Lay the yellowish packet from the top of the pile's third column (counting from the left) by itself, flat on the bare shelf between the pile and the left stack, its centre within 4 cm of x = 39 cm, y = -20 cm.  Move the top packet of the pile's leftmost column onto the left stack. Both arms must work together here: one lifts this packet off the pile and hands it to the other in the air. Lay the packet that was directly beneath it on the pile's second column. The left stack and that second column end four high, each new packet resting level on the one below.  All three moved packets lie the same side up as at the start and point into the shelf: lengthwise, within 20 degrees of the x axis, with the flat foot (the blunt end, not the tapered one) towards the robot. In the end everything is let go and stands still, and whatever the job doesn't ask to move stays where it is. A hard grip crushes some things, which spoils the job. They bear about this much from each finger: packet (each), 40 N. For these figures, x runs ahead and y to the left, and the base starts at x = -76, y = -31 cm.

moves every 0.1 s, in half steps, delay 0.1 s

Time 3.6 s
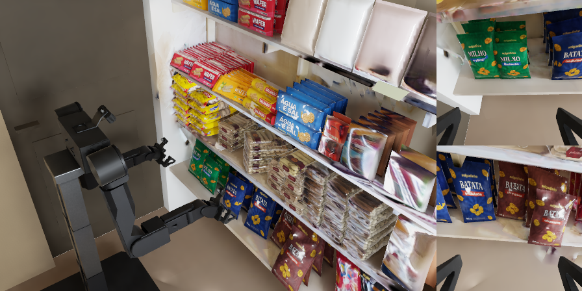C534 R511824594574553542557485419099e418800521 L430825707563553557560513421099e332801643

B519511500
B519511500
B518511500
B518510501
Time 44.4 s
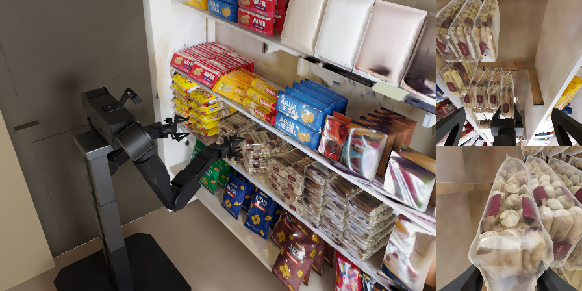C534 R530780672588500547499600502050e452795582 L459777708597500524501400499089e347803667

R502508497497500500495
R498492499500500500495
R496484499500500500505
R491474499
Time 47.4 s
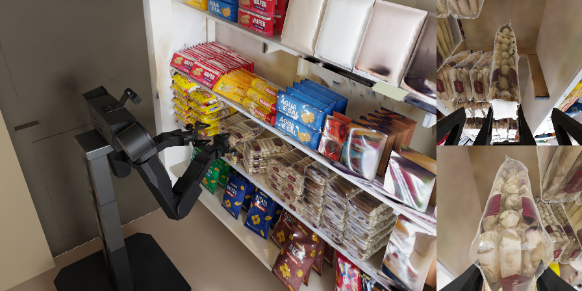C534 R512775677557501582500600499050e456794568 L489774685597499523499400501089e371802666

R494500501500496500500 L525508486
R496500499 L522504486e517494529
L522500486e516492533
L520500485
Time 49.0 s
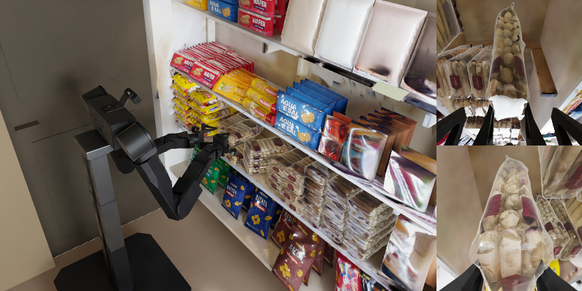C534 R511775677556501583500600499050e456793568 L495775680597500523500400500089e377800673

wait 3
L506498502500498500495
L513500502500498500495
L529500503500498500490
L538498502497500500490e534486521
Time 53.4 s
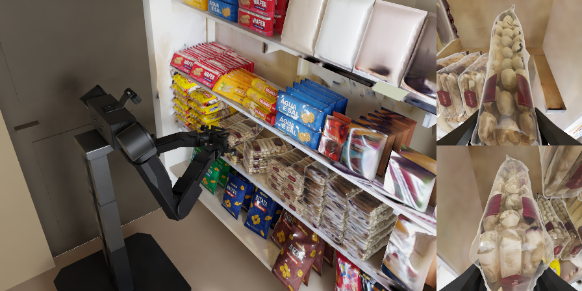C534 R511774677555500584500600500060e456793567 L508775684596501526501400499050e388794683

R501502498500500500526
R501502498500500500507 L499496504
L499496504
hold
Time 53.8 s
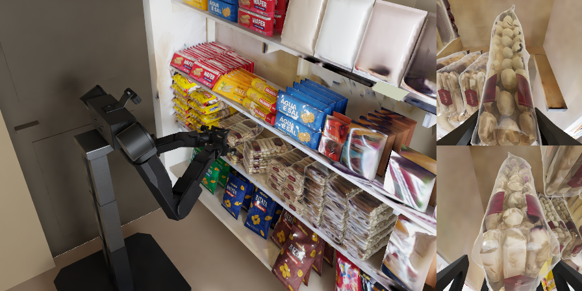C534 R511774677555500584500600500085e456793567 L508775684597501526501400499050e388794683

hold
R492502487500500500515
R482500473500500500515
R471508458498504503509
R465506449497510508500 L499498504
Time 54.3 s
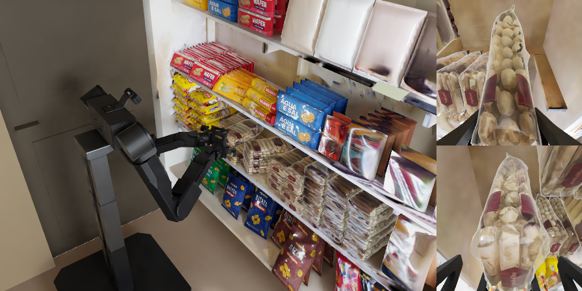C534 R509776673556502583499600498099e454794564 L508775684597501526501400499050e387794684

R477508467495518511500 L492498529e491492530
R490508486492524514500 L487500554500496500500e483492542
R498506503492522514500 L480498581506492499500
R491496516498518513500 L482484585502492497500
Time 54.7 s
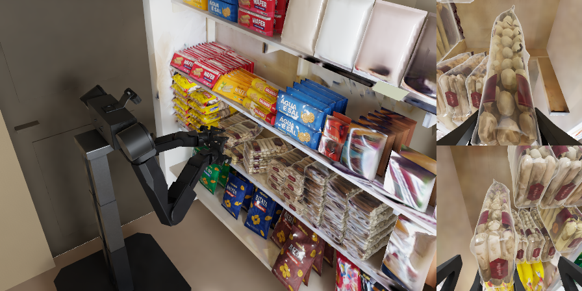C534 R508782666568516572488599490099e449796563 L505777690596502527502400500050e385794687

R494496515499518512500e468516556 L482484585501494498500
R499488512503510507500 L488486560504496498500
R498488513501512506500 L488484560504494498500
R503496507497518508500 L489486565
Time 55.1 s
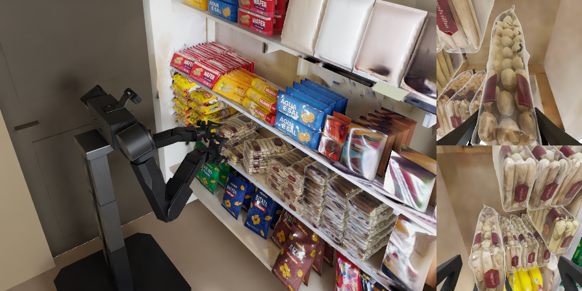C534 R508785666573524564480597487099e445799571 L502777701596502529502400500050e381793693

R500496514498518510500 L483486588503492500500
R497494515500510507500 L487490571503492500500e492494519
R502496511500512507500 L490496564503494500500e494496513
R505506506495520511500 L489502568500494500500
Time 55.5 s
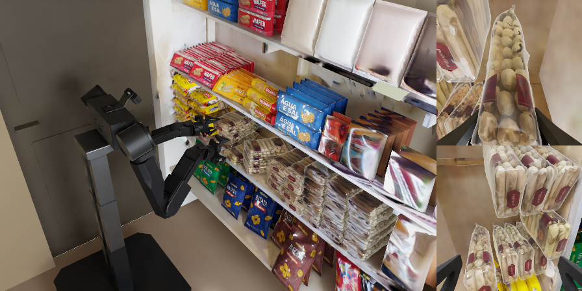C534 R508786667577529556474596486099e443799576 L499774712595500531500400500050e378792697

R501506516495520514500 L486508580500492503500
R502512518494522515500 L490512581502492504500
R506522512490528518500 L498512569502492501500
R506526516490526522500 L506516543
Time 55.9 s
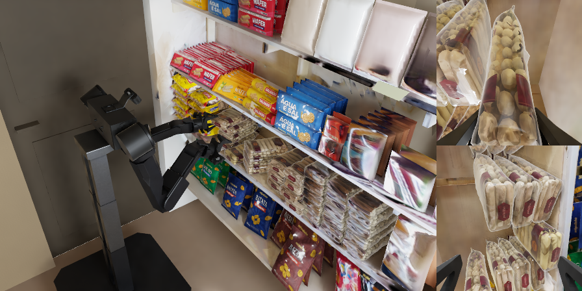C534 R510789666583541538462591485099e439799587 L497776724594499534500400499050e377791699

R507524522491524520500e496486568 L509522528
R523516523494518513500e521482546 L507520522
R534516528496510509500 L506516516
R543514530498504506500 L505508513
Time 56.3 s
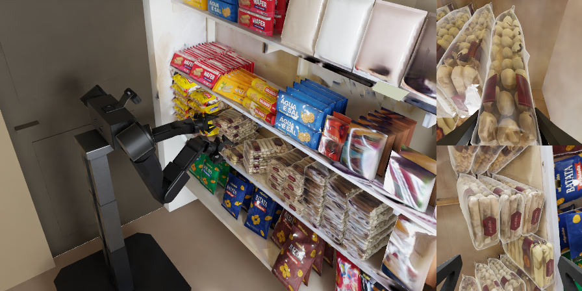C534 R515793668583550523452587485099e441797596 L498780727594500535500400500050e377790700

R545510534 L505504511
R533508530e544480511 L504502508500500500520
R525508520e538484505 L504500508500500500520
R517506504 L501504506500498503531
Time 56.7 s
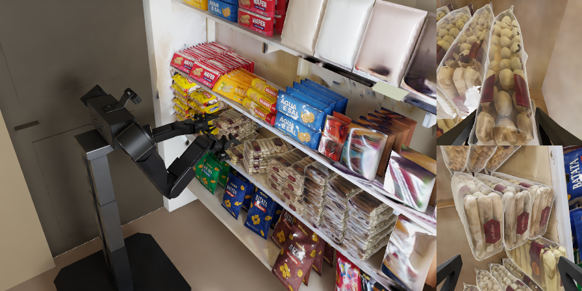C534 R521794673582552525450586487099e446794599 L498779727594499535499400499067e377790700

R507504500 L496506502499498504519
R499500504 L480508483499500502514
R499500504 L466506469500500500505
R499500504 L468500458500492503500
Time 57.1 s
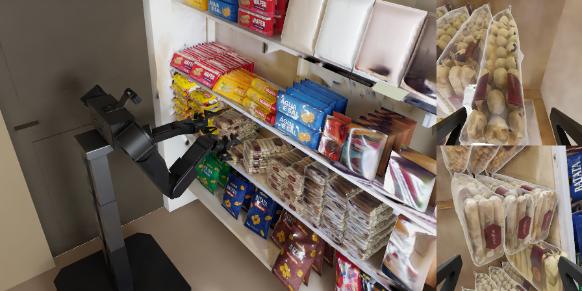C534 R522794673582552524450586486099e448794599 L496778724594498535498400500088e376791699

R499500504 L479492461499486504500
R499500504 L510458458500482500500
R499498504 L532444451500478497500e566510441
R500498503e509496497 L544454462498484496500e569502453
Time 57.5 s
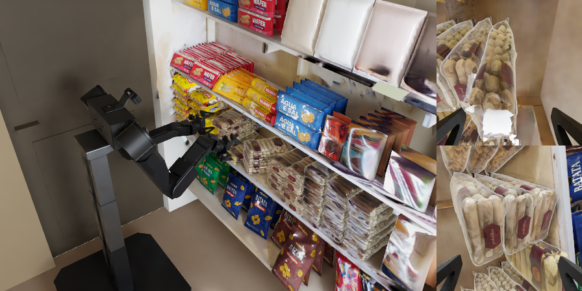C534 R522794673582552524450585486099e448794599 L494776720586501550503400498088e377793694

Re510496497 L545456485496490495500
L539474517
R503502495 L537500528
L527516524
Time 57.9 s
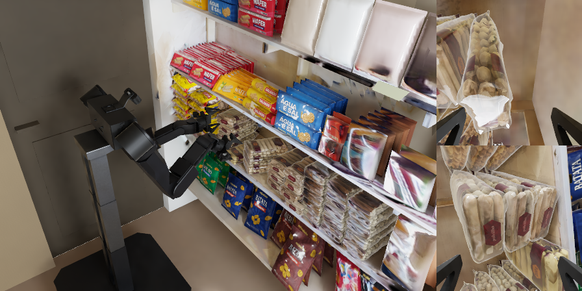C534 R522794674582552524450585486099e449793599 L501768719584498554499400498089e386792690

L523518519
L522510518
L522506518
L519506515
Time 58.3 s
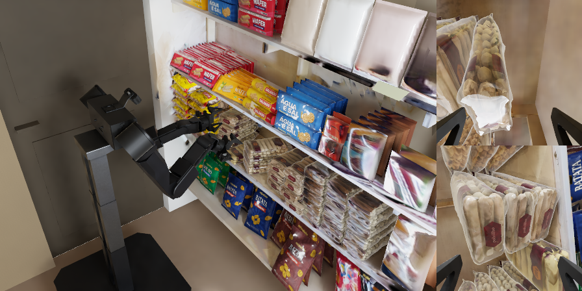C534 R522794673582552524450585486099e449793599 L503769722584499554500400498089e388791692

L516508511
L519508511e514488515
L520508514e515486518
L516504511
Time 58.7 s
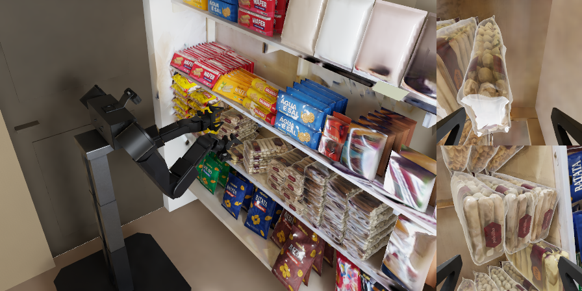C534 R522794673582552524450586486099e449793599 L506768724584499554499400500089e390789693

L509510509
L505514506
L504512505
L504510505
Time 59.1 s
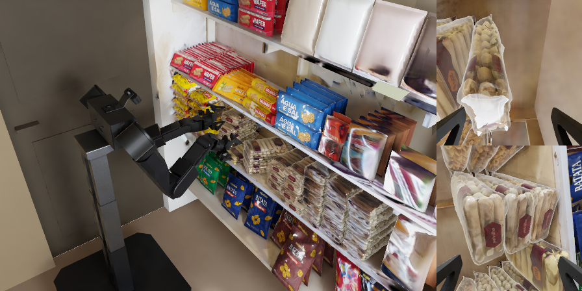C534 R522794673582552524450586486099e449793599 L506768725584499554499400499089e391788694

L504510505
L504508505
L501504506
L499502504
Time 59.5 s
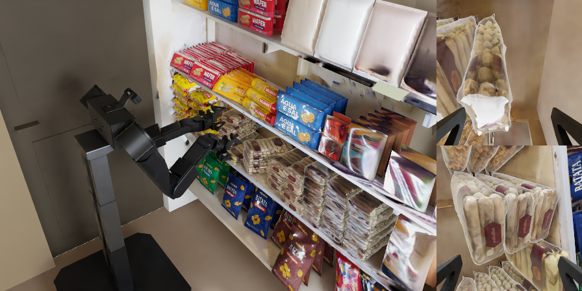C534 R522794673582552524450586486099e449793599 L507770725584500554500400499089e392788694

hold
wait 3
L499502502
L499504502
L495510504
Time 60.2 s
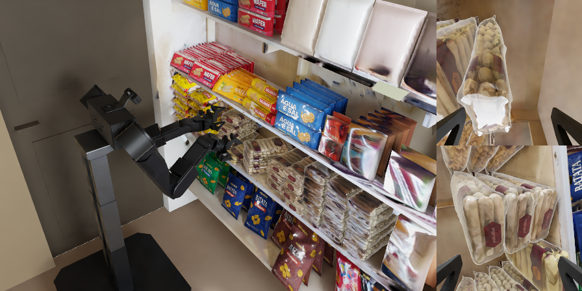C534 R522794673582552524450586486099e449793599 L507770726584500554501400499089e391788694

L494514505
L491518506
L489524505
L489522505
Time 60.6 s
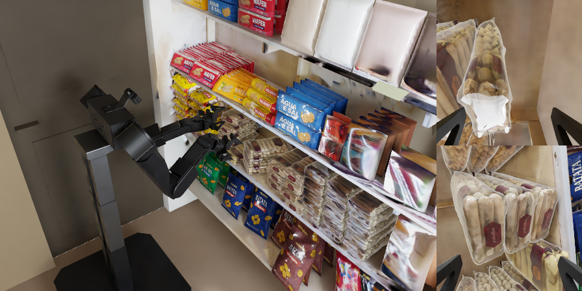C534 R522794673582552524450586486099e449793599 L506770727584499554499400498089e391788695

L488526504
L482528502
L480528498
L472522488
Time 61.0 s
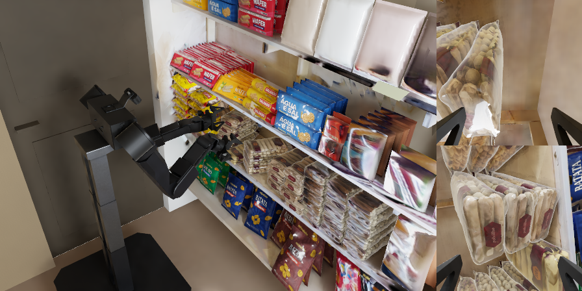C534 R522794673582552524450586486099e449793599 L505772727584499554500400498089e389789695

L465516480
L459504474
L461498475
L468496475
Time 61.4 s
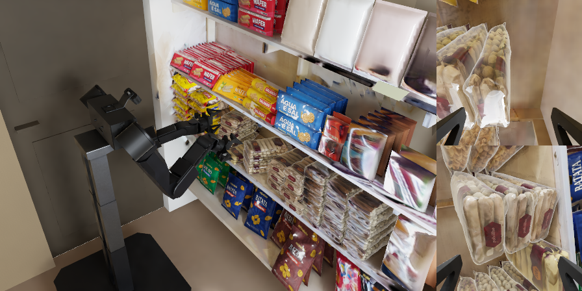C534 R522794673582552524450586486099e449793599 L499774725584500555501400499089e384791693

L473496479
L478500480
L478502482
L480502483
